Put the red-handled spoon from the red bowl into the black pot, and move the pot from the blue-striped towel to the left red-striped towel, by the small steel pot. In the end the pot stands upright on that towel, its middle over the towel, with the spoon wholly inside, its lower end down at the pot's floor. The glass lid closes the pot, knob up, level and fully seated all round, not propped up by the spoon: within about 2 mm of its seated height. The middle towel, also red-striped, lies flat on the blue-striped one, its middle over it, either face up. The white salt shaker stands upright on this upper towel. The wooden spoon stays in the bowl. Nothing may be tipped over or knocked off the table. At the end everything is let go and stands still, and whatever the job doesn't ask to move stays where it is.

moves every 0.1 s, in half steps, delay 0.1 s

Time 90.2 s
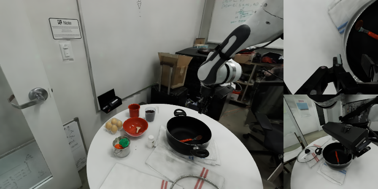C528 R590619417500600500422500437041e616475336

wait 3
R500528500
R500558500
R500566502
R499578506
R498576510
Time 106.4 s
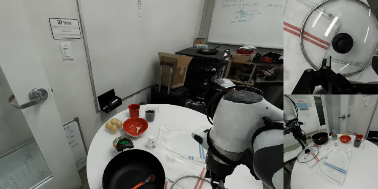C528 R558625313504600499478500402073e603462293

R499492506503502505500
R499492504503502505500
R499492504
R500494502
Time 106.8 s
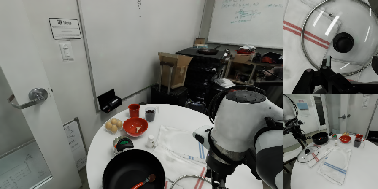C528 R558624314503600500479500402073e603461293

hold
hold
hold
hold
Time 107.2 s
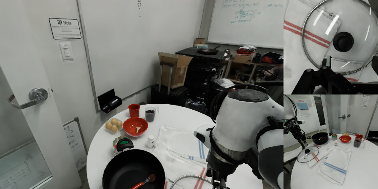C528 R558624314502600500478500403073e604461293

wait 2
R500532502
R500562502
R500576502
R498598502
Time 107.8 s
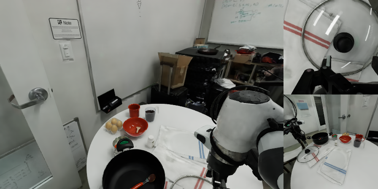C528 R559626314502600501478501402073e602463293

R491604504
R485602505
R483592505
R481574503
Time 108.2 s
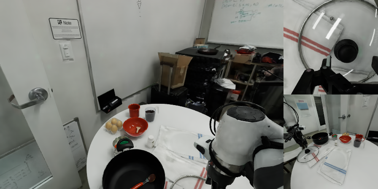C528 R560637314503600501478502402073e597471295

R481562503
R482554501
R484548501
R484546499
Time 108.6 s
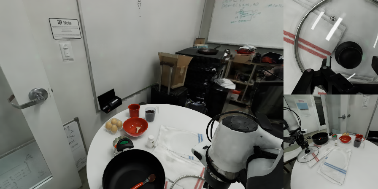C528 R560643314503600501478502402073e594477297

R486542499
R488542500
R488542500
R488542500
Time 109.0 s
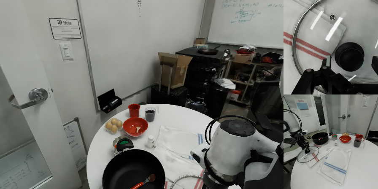C528 R559646314503600501478502402073e593480297

R488538500
R488532500
R490528500
R490524498
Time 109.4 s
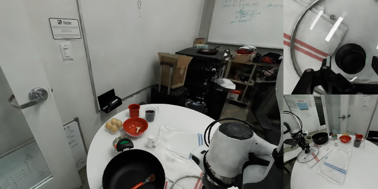C528 R559648314503600501478502402073e592482298

R490522498
R492520501
R494516501498500500460
R496510501500500500460
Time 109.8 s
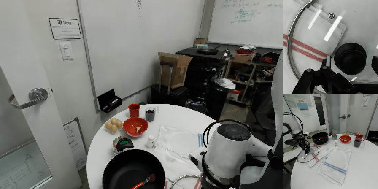C528 R558650314502600500478501403070e592483299

R498504500500500500460
R498498498500500500460
R503494496500500500460
R505496497500498498460
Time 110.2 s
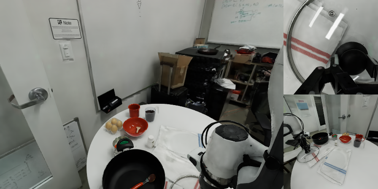C528 R557650315502600500477501403048e592484299

R505496497500500498460
R505496497500500498460
R505496497
R505496497
R505496497
R505496497
R505496497
R507496497
R505496497
R505496497
R505496497
R507496497
R507496497
R505496497
R507496497
R507496497
R507496497
R507496497
R505496497
R511452494
R518410493
R524364490
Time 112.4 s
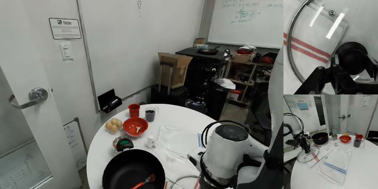C528 R557648315501600500478501403047e593480298

R532322490
R533340488
R537342484
R542350481
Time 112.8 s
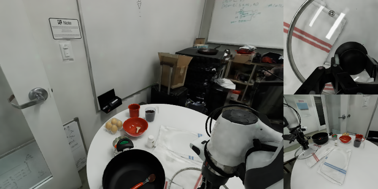C528 R557633315500600501479501402047e598470296

R542374483497502495490
R537390484497504495490
R529406485497504495490
R523418488497504495490
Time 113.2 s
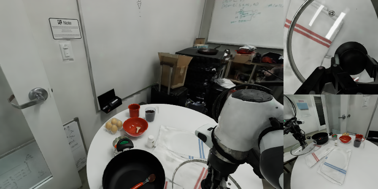C528 R559621315501600501480501402047e605459292

R491432496498504498490
R461444503
R450454507498504498490
R431462512499504496490
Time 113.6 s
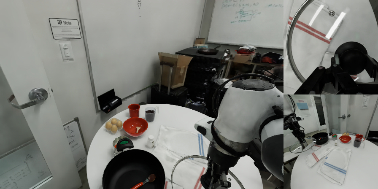C528 R555617316500600501480501402047e607457291

R420470516499504496490
R413480521499504496490
R430486518501504496490
R427492521501504494490
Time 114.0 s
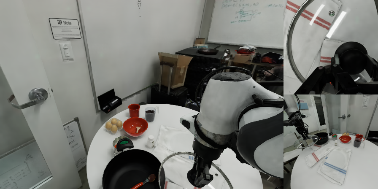C528 R542615318499600499479499402047e605460291

R423492523501504494490
R412490525501504494490
R425486521501504494490
R423486523503504494490
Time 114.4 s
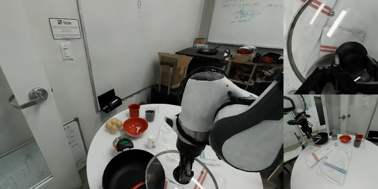C528 R531616321499600499479499402047e601464291

R420486524503504494490
R410486526503502494490
R425486523503502494490
R420486526503504494490
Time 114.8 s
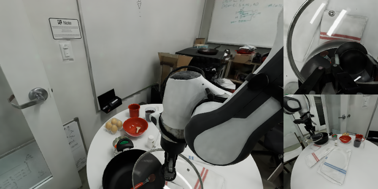C528 R520616324499600499480499402047e597470292

R418486528503504492490
R413484531503504492490e476552518
R422484528503504494490e480546519
R430484526503504494490
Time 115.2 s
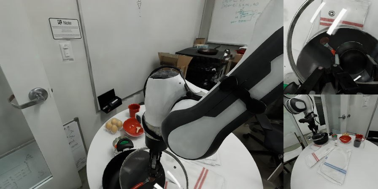C528 R509617327500600499480499402047e594478294

R440484520501504494490
R447482515501504494490
R452480510501504494490
R460478509503504494490
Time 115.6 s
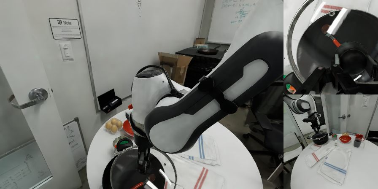C528 R501618330500600499479499402047e591484296

R466478506503504494490
R472476507503504494490
R475476506503504494490
R477474506503504494490
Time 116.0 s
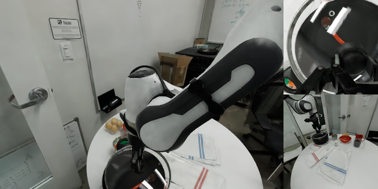C528 R497619330500600499479498402047e590488297

R477474506503504494490
R483474505503502494490
R489474504503502494490
R494474501503504492490
